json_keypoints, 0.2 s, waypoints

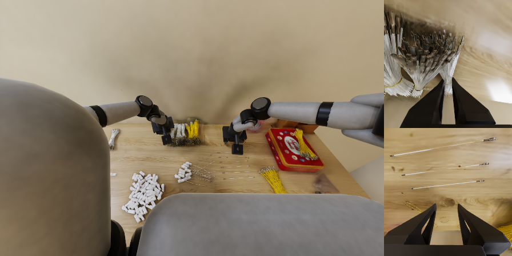R 471 -129 21, 12 -1 -99, 6 100 0, 45. L 537 212 17, 23 7 -97, -33 94 -1, 15. Base. Camera 65 61 543, 70 0 -72, 1 -100 0
{"right": {"points": [456.4, -128.1, 140.0, 468.7, -161.5, 20.8, 472.9, -96.2, 20.9]}, "left": {"points": [509.0, 203.3, 133.4, 531.3, 228.1, 16.8, 542.8, 195.4, 17.2]}, "base": [0.0, 0.0, 0.000]}

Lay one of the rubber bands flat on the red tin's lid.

{"right": {"points": [455.1, -128.1, 136.9, 467.6, -160.8, 17.5, 471.3, -94.5, 18.2]}, "left": {"points": [510.0, 209.5, 137.6, 532.6, 231.9, 21.0, 542.7, 206.0, 21.3]}, "base": [-0.1, 0.0, 0.000]}
